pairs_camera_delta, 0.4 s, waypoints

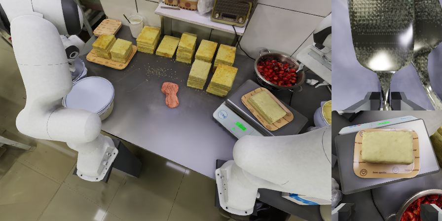R 619 -143 654, -11 53 84, -46 -78 43, 73. L -674 -201 897, -67 72 16, 64 67 -38, 11. Camera 802, -2 -47 -88

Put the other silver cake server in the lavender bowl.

R: position x=+0 y=+0 z=+0 grip=+3 | L: position x=+1 y=-1 z=+1 rotation rx=+0.1 ry=-0.1 rz=+0.0 grip=+16
